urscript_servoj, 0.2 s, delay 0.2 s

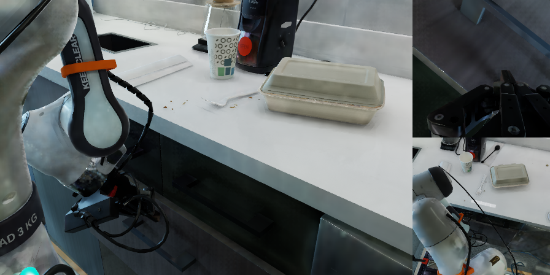R joints 50 49 -8 -136 -118 141 136, 348 154 -238, 59 -29 -75, -30 79 -54, 0. Camera -73 -385 309, 66 60 -46, 67 -74 0
servoj([0.8735, 0.8621, -0.1347, -2.3819, -2.0656, 2.4667, 2.3795])
rq_move(255)

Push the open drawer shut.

servoj([0.8917, 0.8944, -0.1489, -2.3453, -2.0955, 2.3990, 2.3890])
rq_move(254)
